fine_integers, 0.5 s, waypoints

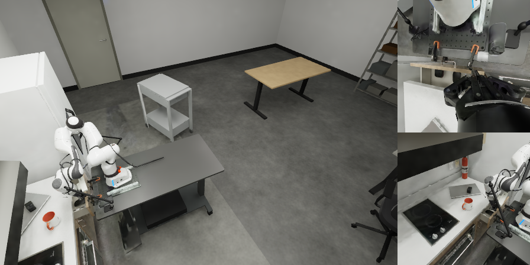R 243 113 67, -21 -26 -94, -12 96 -24, 0. Camera -183 1389 1584, -33 -68 -65, -90 44 0
24319,11276,6736,1431,-28902,3675,22

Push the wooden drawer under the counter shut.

23016,13753,4681,1064,-29105,5190,0
